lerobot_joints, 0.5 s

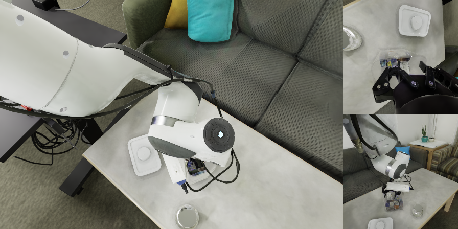R joints -31 78 35 -84 -38 134 -35, 577 48 131, -26 20 -95, -72 61 32, 69. Camera 665 -222 814, -25 46 -85, 88 48 0
{"j1.pos": -31.0, "j2.pos": 78.1, "j3.pos": 35.1, "j4.pos": -84.2, "j5.pos": -38.5, "j6.pos": 133.9, "j7.pos": -35.1, "grip.pos": 78}

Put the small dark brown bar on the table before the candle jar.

{"j1.pos": -28.8, "j2.pos": 83.3, "j3.pos": 33.9, "j4.pos": -78.2, "j5.pos": -38.2, "j6.pos": 135.1, "j7.pos": -36.5, "grip.pos": 78}
